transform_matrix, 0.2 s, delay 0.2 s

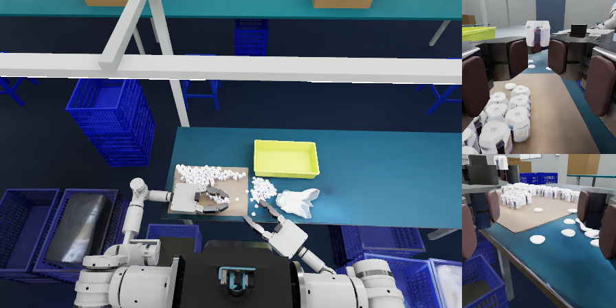R 419 -76 46, 67 74 -3, 74 -67 -4, 101. L 449 56 73, -4 -100 0, -100 4 -3, 25. Camera -89 2 1332, 55 3 -83, 4 -100 -1
right matrix: 0.053 0.743 0.667 0.419 -0.002 -0.668 0.744 -0.076 0.999 -0.040 -0.034 0.046; gripper: 0.101
left matrix: -0.033 -0.999 -0.044 0.449 0.000 0.044 -0.999 0.056 0.999 -0.033 -0.002 0.073; gripper: 0.025

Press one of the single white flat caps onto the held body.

right matrix: 0.053 0.743 0.667 0.418 -0.004 -0.668 0.744 -0.076 0.999 -0.042 -0.033 0.041; gripper: 0.042
left matrix: -0.035 -0.998 -0.043 0.449 -0.003 0.043 -0.999 0.056 0.999 -0.035 -0.004 0.070
